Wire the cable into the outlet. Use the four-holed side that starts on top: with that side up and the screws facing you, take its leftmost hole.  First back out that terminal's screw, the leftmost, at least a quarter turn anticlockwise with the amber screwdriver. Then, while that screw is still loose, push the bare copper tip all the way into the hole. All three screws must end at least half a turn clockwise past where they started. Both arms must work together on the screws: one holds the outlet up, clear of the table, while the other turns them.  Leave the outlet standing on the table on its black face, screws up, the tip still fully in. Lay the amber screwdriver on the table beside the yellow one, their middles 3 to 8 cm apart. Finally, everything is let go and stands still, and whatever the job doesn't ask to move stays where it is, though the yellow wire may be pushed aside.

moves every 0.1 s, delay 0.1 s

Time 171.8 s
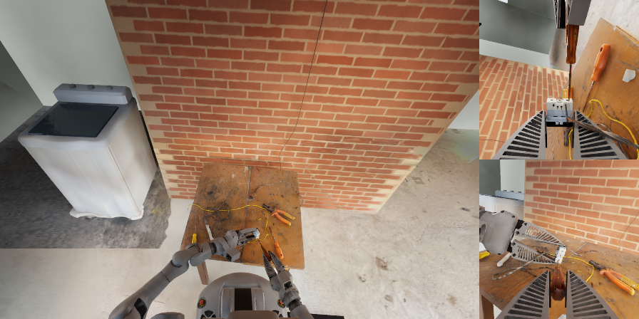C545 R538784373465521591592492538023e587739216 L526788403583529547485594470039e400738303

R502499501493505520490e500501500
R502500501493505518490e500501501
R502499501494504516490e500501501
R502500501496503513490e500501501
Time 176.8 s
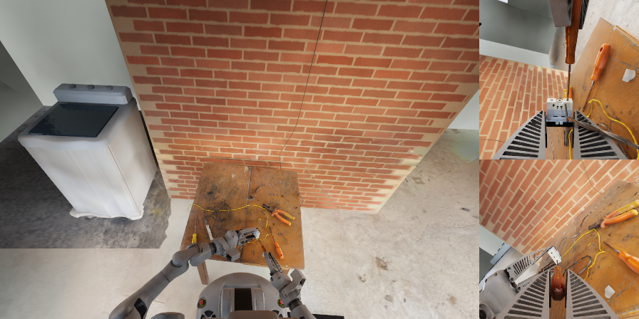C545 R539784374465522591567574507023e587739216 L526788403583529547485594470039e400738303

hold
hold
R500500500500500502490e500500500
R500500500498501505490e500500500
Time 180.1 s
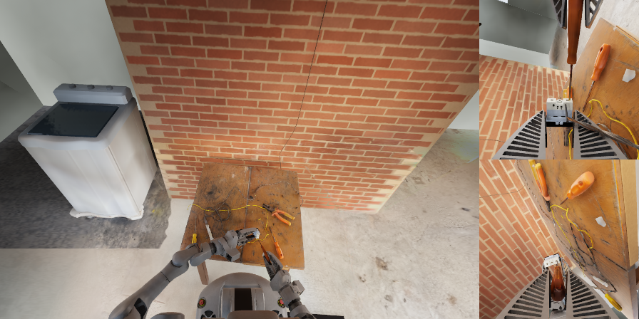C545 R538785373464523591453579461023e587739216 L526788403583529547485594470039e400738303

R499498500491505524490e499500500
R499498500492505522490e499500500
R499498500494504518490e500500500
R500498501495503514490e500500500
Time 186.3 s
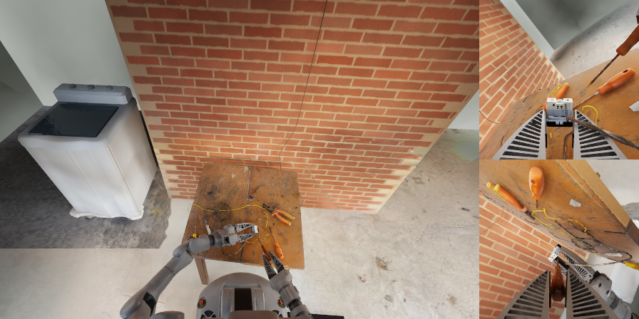C545 R538785373464522591421544458023e587739216 L524794412585532542518558420039e406742308

L501505519486493493490
L502505519486493492490
L502505519486493492490
L502505518486493492490
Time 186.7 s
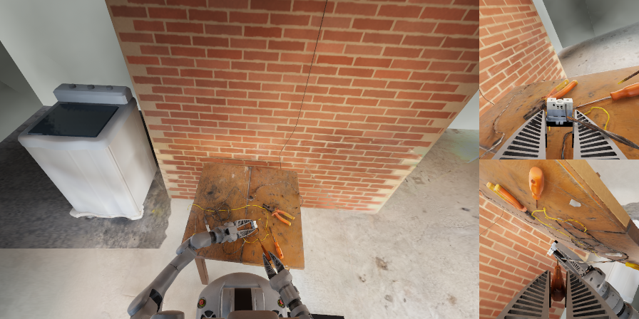C545 R538785373464522591421544458023e587739216 L524797420584532545532538413039e411745311

L502505518486493492490
L502506518486493492490
L502507519486493492490
L502508518486494493490
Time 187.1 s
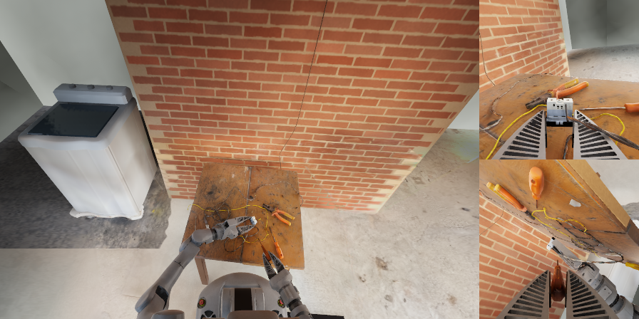C545 R538785373464522591421544458023e587739216 L524801427582532547545515412039e415747314

L502504511492496496490
L502505506497498497490e509504502
L502508504497499498490
L503510502498500498490
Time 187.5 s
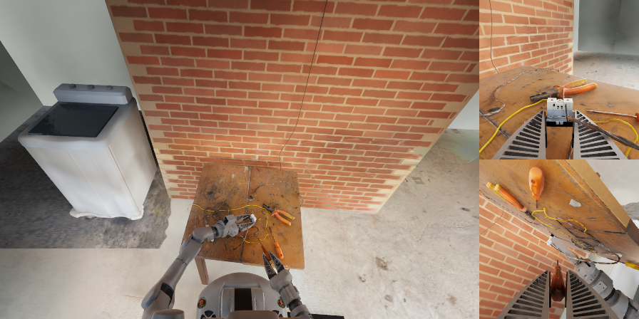C545 R538785373464522591421544458023e587739216 L524804431581533548550503413039e419748317

L502506502499499499490
L503503502499500499490
L502504502
L502503502499500499490
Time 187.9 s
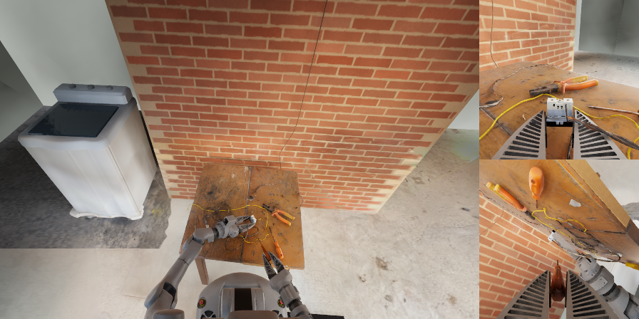C545 R538785373464522591421544458023e587739216 L524808432581533548551500414039e421749318

L503501502
L503502501499499498490
L502500501
L502498501
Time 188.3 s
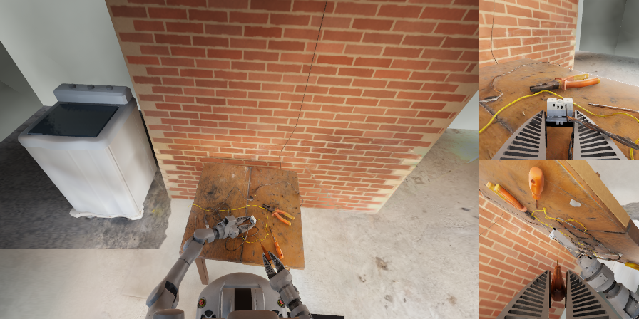C545 R538785373464522591421544458023e587739216 L524810433581533548552498414039e423749318

L501497501
L501497501
L501497501
L501497501
L501498501
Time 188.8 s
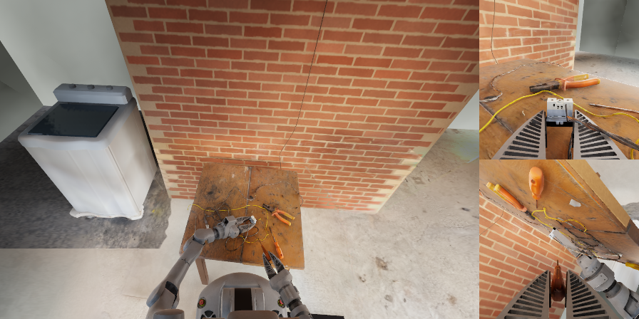C545 R538785373464522591421544458023e587739216 L524810433581533548552497414039e423749318

hold
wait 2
L500503501
L500507502
L501509500
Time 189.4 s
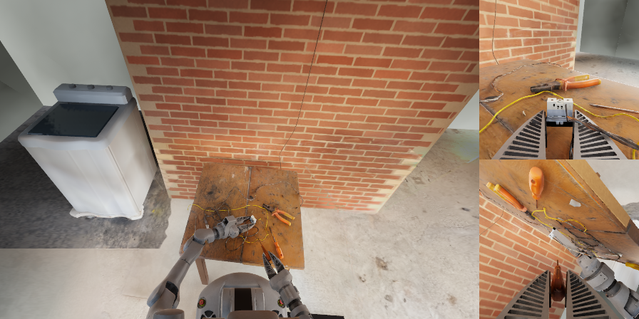C545 R538785373464522591421544458023e587739216 L524810433581532549552497415039e423749319

L501509499
L501507499
L501506499
L501506498
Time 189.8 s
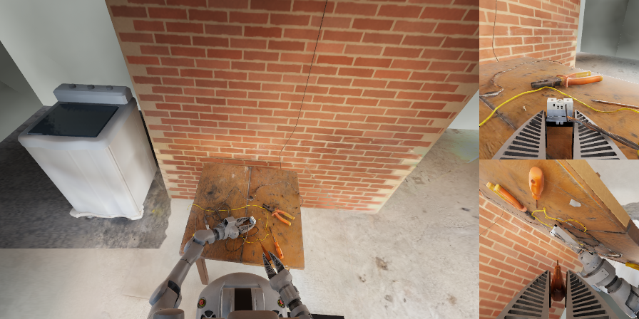C545 R538785373464522591421544458023e587739216 L524813434581532549552497415039e425750320

L501505498
L501504498
L501504499
L502504499
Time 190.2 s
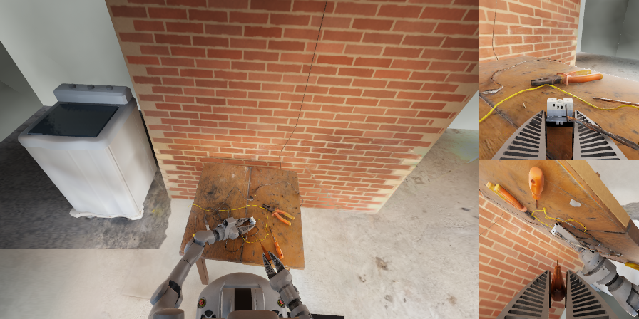C545 R538785373464522591421544458023e587739216 L524815433581532549552497415039e426750320

L502503499
L501502498
L501502498
L501502498
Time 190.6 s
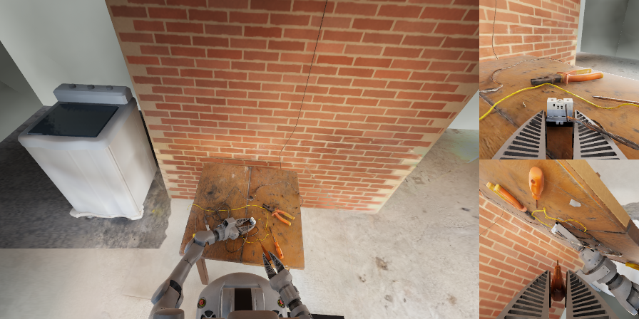C545 R538785373464522591421544458023e587739216 L524816434581532549552497415039e427750321

L501502498
L501501498
L501501498
hold
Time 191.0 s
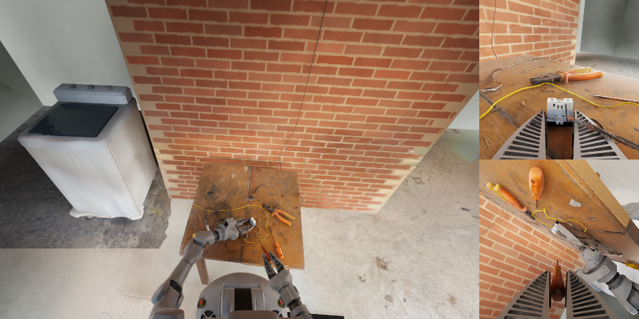C545 R538785373464522591421544458023e587739216 L524816433581532549552497415039e427750321

hold
L500500500500500500516
L500500500500500500516
L500500500500500500512
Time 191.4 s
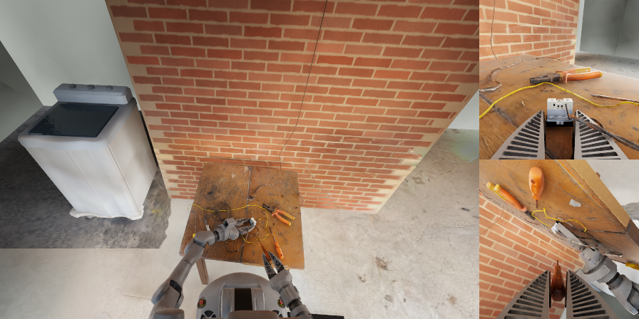C545 R538785373464522591421544458023e587739216 L524816433581532548552497415047e427750321

hold
hold
hold
hold
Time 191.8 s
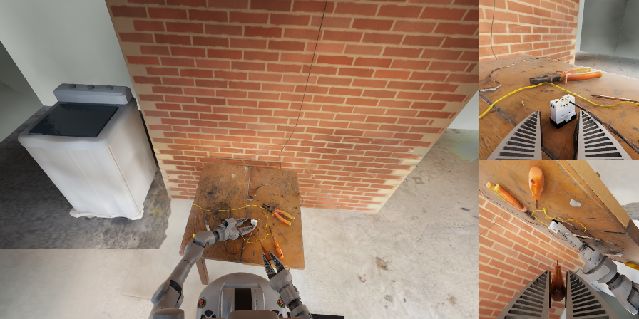C545 R538785373464522591421544458023e587739216 L524816433581532548552497415054e427750321

hold
hold
hold
hold
L482497489
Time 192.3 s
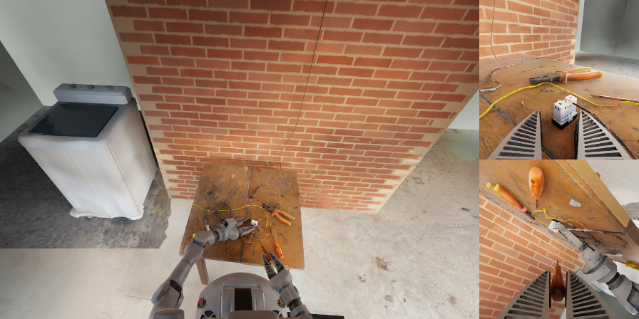C545 R538785373464522591421544458023e587739216 L524816433581532548552497415054e425750320

L463494478
L452497472
Re483502497 L453495470498498501500
Re480502496 L453491472498495501500
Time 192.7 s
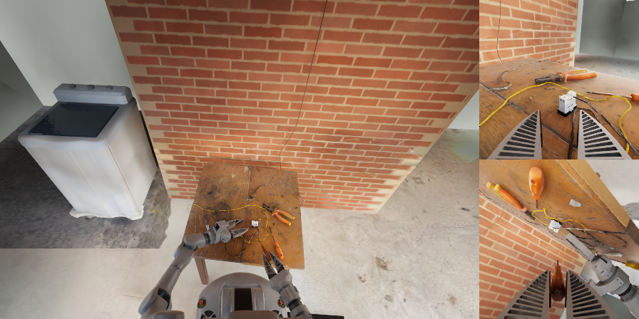C545 R538785373463522590421544457023e586739216 L511811426582531549552498415054e415749310

R502499501 L453490473498492502500
R486502505505498487490 L454490473498490502500
R471503510510496474490 L456490472498489501500e474488447
R466501514512496471490 L457491471497488501500e478486447
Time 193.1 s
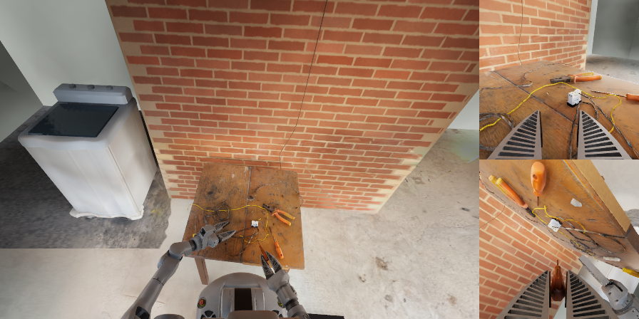C545 R533785374465522591429556458023e583741216 L492801418575531559562500422054e401744292

R468501516512497471490 L459493469497488501500
R468502517512497471490 L459493469497489501500
R468501518512497471490 L459492470497489501500
R468501518511497471490 L459492470497489501500
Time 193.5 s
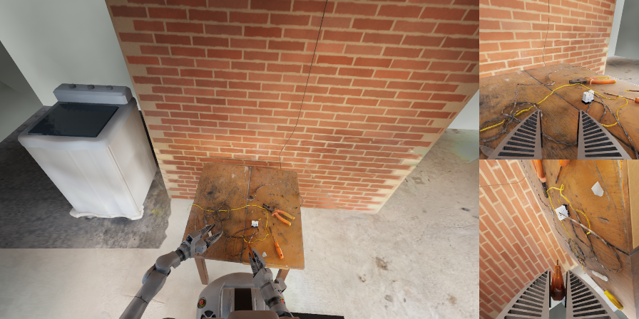C545 R518787378468520593464588469023e579748222 L474792410563531572575500434054e394736272

R468502519511498471490 L460493470496489500500
R468502519511498471490 L460493470496488500500
R467502519511498471490 L459493470497488500500e504484450
R481501514506499484490e486512518 L477502479497493500500e505494468
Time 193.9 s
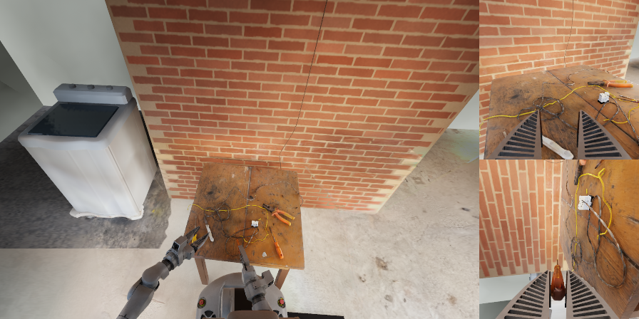C545 R504788382470516594507599485023e573755229 L456783401550531581585501447054e391727255

R495500509501501497490e500508512 L494509489497498500500e503499489
R486501510504500487490 L480496489498494500500
R486503509504499487490e493509515 L480494490499494500500e503492481
R495499508501501497490e500507513 L494506491498498500500e502496491
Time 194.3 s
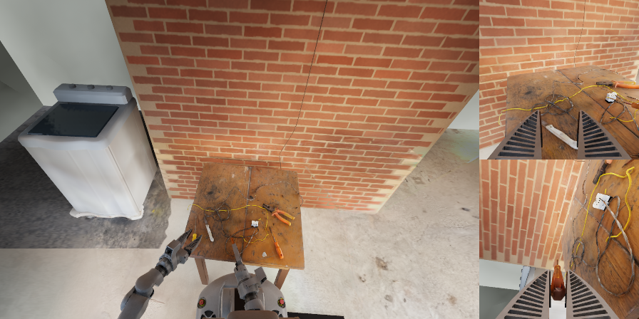C545 R498788385471514595525597493023e571759235 L449781397544532584589500454054e392725245

R486500510504500487490 L480496489498494500500
R486501509504500487490e493509517 L480494491499494500500e504492482
R494498508501501497490e499507513 L494505492498498500500e502497492
R486498511505500487490 L480496489498495500500
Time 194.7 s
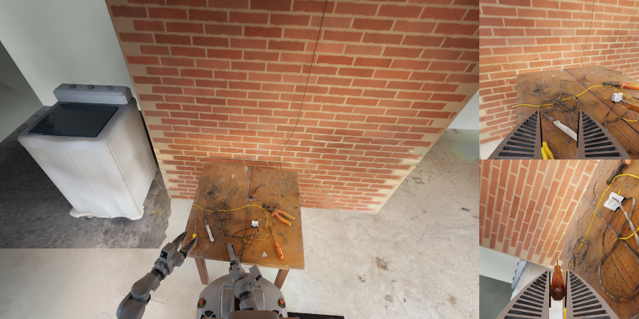C545 R493789386471513595538593499023e570762241 L444779394539533586591500458054e394722239

R471502514509498475490 L462485482499490500500
R463501517511497471490 L457486476498487500500
R462500518511497471490 L456488475498487500500
R462500518511498471490 L474496483498492499500
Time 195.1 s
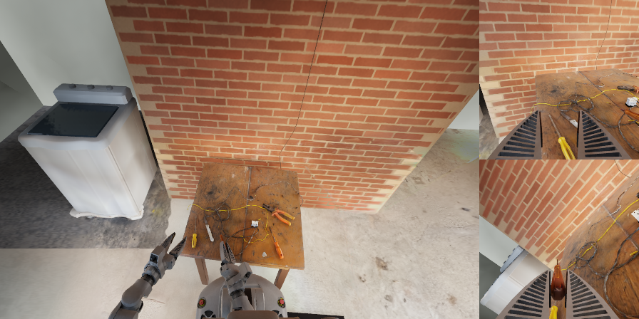C545 R482790390470509595567573514023e566765249 L429770388528532591596501470054e398717229

R463499518511498471490 L491505492498497499500
R463498518511498471490 L498504497
R464497518512498471490 L498503498
R463503521512498472490 L498503499
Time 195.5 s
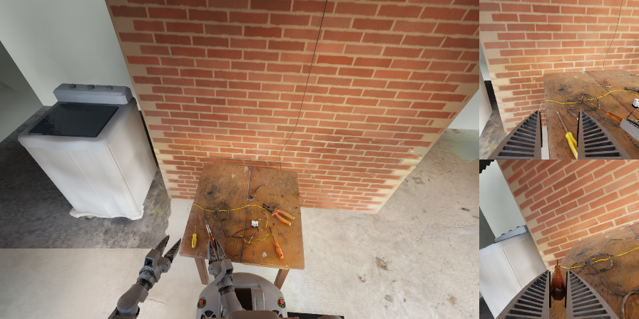C545 R467792394468506594590534529023e558768261 L426770385524533591597500474054e400715225

R464509524512498472490 L498503499
R474522525507500483490 L498503499
R485532525503502494490 L499502499
R491514516502502500490
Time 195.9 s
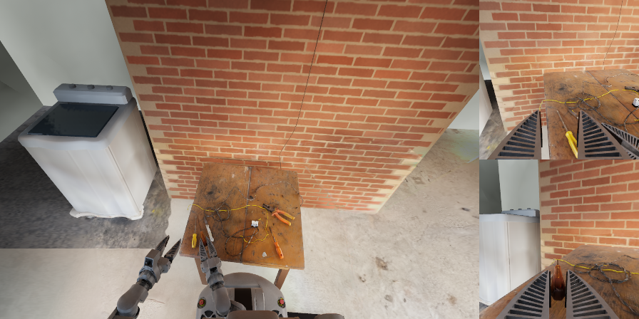C545 R456805401465506594594500535023e550768273 L425770385524533591597500475054e400715224

R493493508
R495488504
R496489503
R496490503
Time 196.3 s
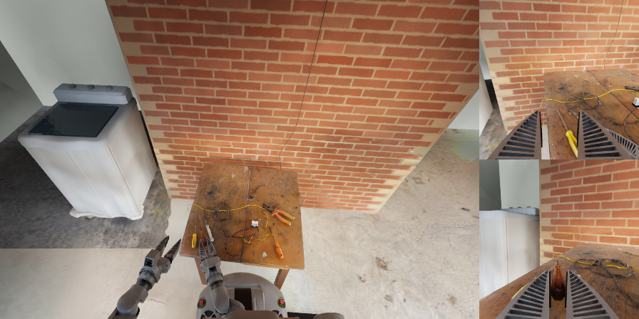C545 R455808403465505594594499535023e545766277 L425770384524533591597500475054e400715224

R496490503
R498494502
R499496501
R499497500
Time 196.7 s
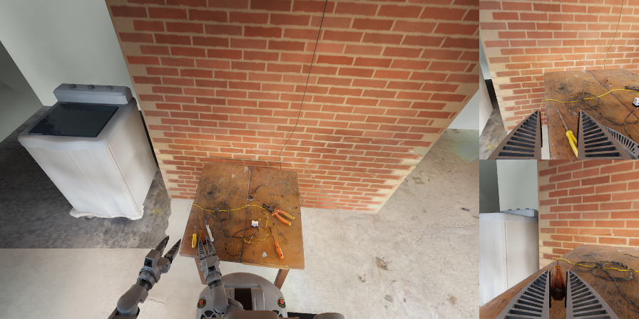C545 R454806404466504594594500534023e544766277 L425770384524534591597500475054e400715224

hold
hold
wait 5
R500507500500500500508
R500514500
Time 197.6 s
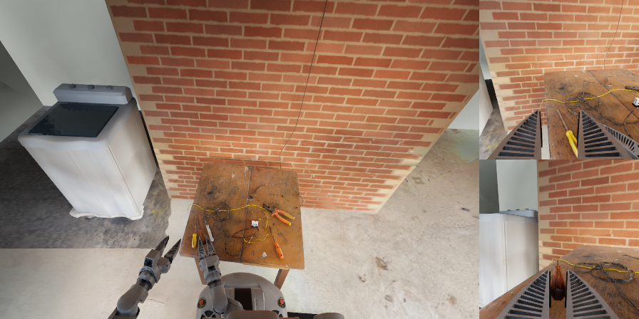C545 R454806404467504594594500533023e543765278 L425770384524534591597500475054e400715224

R500512501
R500509502
R500508502
R501508502
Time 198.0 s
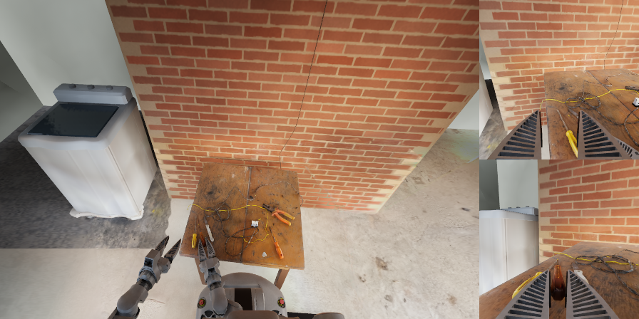C545 R454811403467504594594500534023e539764280 L425770384524534591597500475054e400715224

R501507502
R501506503
R501504503
R501503502
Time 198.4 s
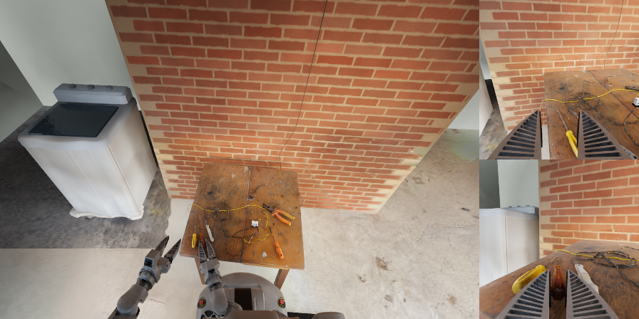C545 R454815403466504594594500534023e534761283 L425770384524534591597500475054e400715224

R502504502
R502502503
R501500503
R502502503
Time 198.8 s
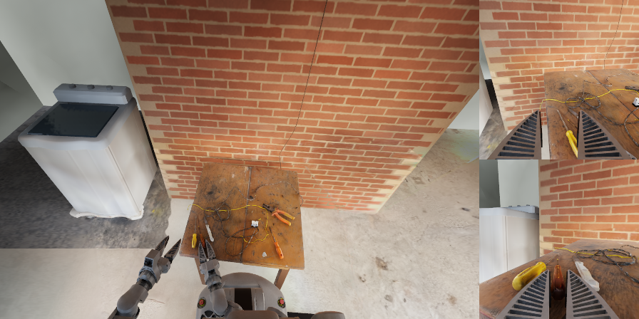C545 R454816403466504594594500534023e530759286 L425770384524534591597500475054e400715224

R502502503
R501500502
R501499502
R502500502
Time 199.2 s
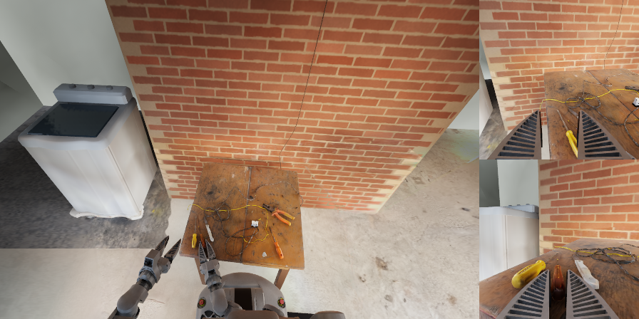C545 R454817403466504594594500534023e528757287 L425771384524534591597500475054e400715224

R502500502
R502500502
R501500502
R501500502
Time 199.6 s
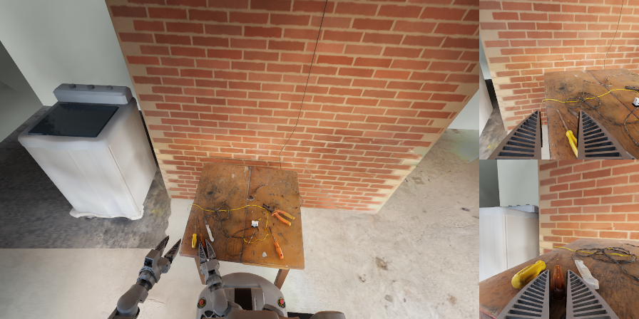C545 R454817403466504594594500534023e528757287 L425771384524534591597500475054e400715224

R501500502
R501500502
R501500502
R501500502
R501500502
R501500502
R501500502
R501500502500500500514
R501500502500500500511
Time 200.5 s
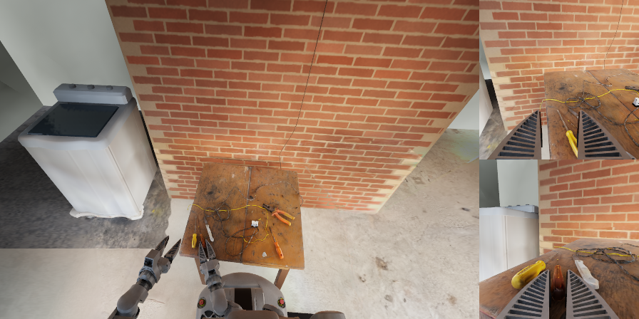C545 R454817403466504594594500534025e528757287 L425771384524534591597500475054e400715224

R502500502500501500506
R503500502
R503500502
R502500502
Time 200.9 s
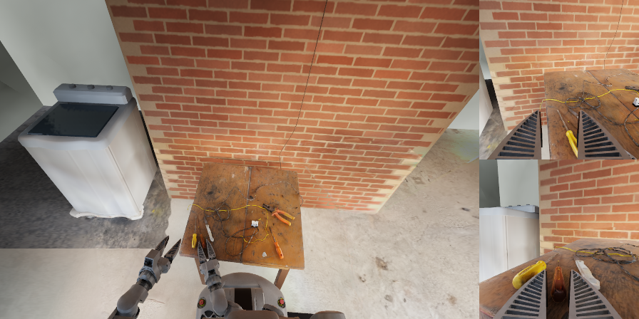C545 R454817403466504594594500534033e528756287 L425771384524534591597500475054e400715224

R502500502
R502500501
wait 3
R505484486
R510467472
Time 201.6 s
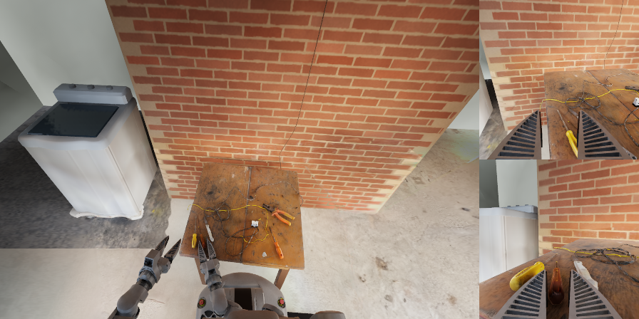C545 R454816404467504594594501533033e530758286 L425771384524534591597500475054e400715224

R516455456e585537432
R521446446e580526429
R523440440e571514429
R520455453e553508452 Le500500500
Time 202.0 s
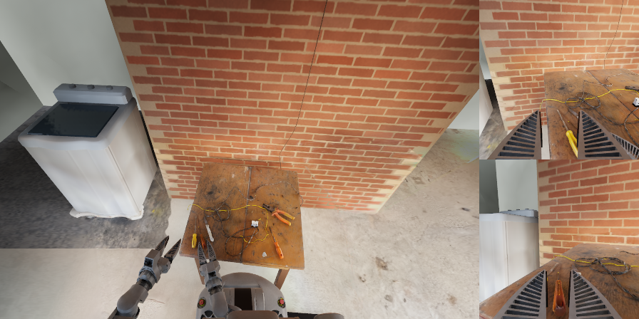C545 R456805396467504594594501533033e547766272 L425771384524534591597500475054e400715224

R519459456e542501457
R511479476
R504497491
R501500498
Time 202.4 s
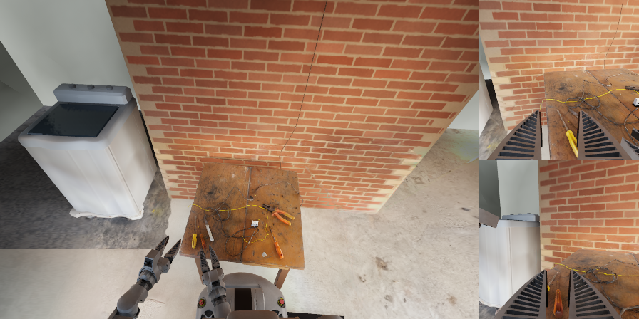C545 R461792383467505594594501533033e561768259 L425771384524534591597500475054e400715224

hold
hold
hold
hold
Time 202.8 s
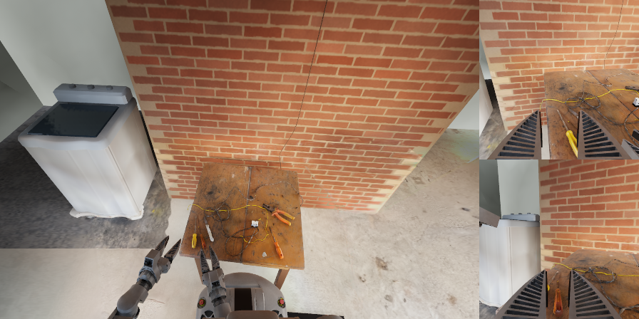C545 R462792383467505594594501533033e561768259 L425771384524534591597500475054e400715224

hold
hold
hold
hold
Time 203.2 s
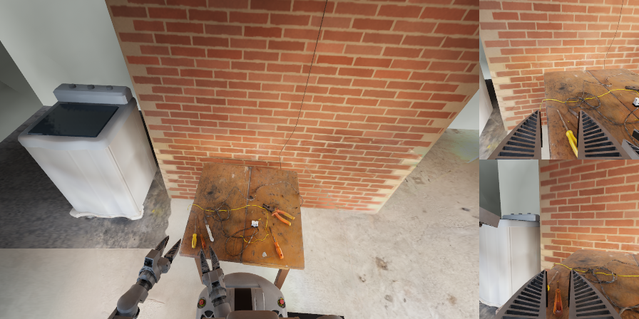C545 R462792383467504594594500533033e561768259 L425771384524534591597500475054e400715224

hold
hold
hold
hold
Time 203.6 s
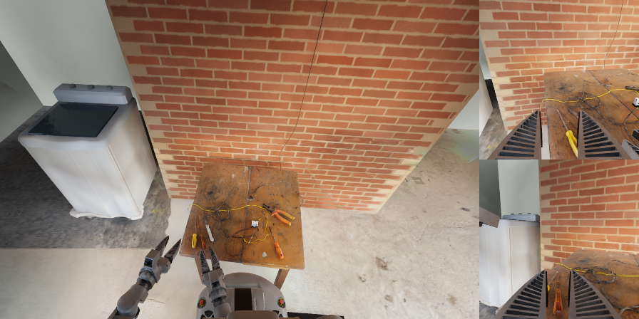C545 R462792383467504594594500533033e561768259 L425771384524534591597500475054e400715224

hold
hold
hold
hold
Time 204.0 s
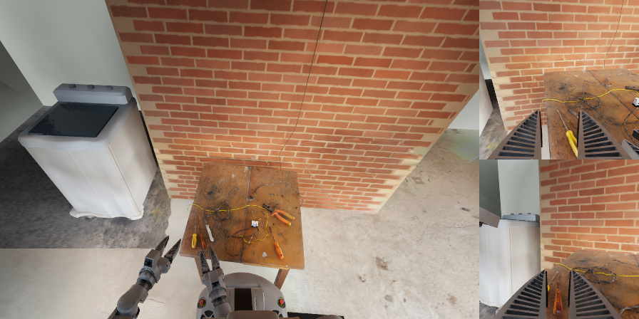C545 R462792383467504594594500533033e561768259 L425771384524534591597500475054e400715224

done
